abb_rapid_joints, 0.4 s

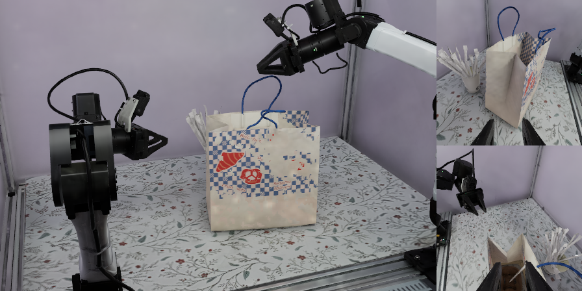R joints 37 97 113 -43 -30 -15, 319 -47 412, 32 86 -39, 94 -34 2, 24. L joints -5 70 49 -8 65 21, 293 218 271, 29 -93 -21, -95 -31 8, 28. Camera -772 430 721, 87 -29 -40, -32 -95 0
T_ROB_R: MoveAbsJ [37.0,97.1,113.3,-43.1,-30.3,-15.1], vmax, fine, tool0;
T_ROB_R: g_MoveTo 24.0;
T_ROB_L: MoveAbsJ [-5.1,70.2,49.4,-8.2,64.5,21.1], vmax, fine, tool0;
T_ROB_L: g_MoveTo 28.0;

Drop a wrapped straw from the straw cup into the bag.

T_ROB_R: MoveAbsJ [35.9,104.1,127.8,-61.9,-26.4,-17.9], vmax, fine, tool0;
T_ROB_R: g_MoveTo 24.6;
T_ROB_L: g_MoveTo 27.5;
